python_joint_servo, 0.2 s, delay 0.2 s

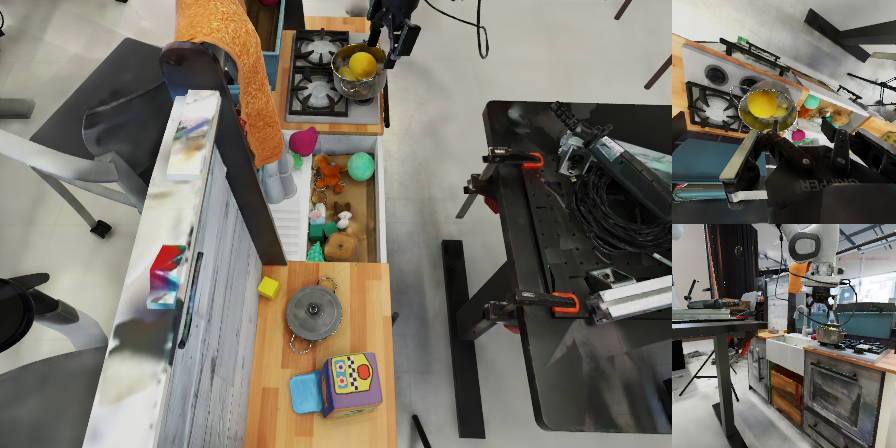R joints -56 49 21 -99 4 147 -71, 565 -358 153, 21 21 -95, -44 89 10, 77. Camera 619 362 786, 2 -46 -89, -100 -6 1
arm.servo_j([-0.969, 0.851, 0.358, -1.730, 0.074, 2.573, -1.237])
arm.gripper.move(0.077)

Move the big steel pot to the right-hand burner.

arm.servo_j([-0.953, 0.895, 0.350, -1.709, 0.069, 2.599, -1.230])
arm.gripper.move(0.037)
